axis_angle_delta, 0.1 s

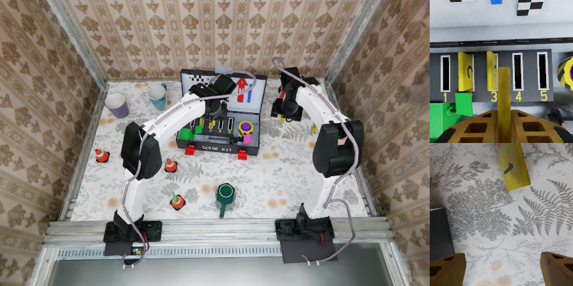R 415 -272 124, 26 -9 -96, -25 -97 2, 57. L 409 9 154, 46 -5 -89, -14 -99 -1, 7. Camera -159 8 901, 51 0 -86, -1 -100 -1

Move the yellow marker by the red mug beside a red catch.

right position: 2.9 -2.1 0.2; rotation: 0.11 -0.45 0.89 14.0; gripper: 5.1
left position: 0.6 -4.1 1.2; rotation: -0.32 -0.92 0.20 4.7; gripper: 0.0
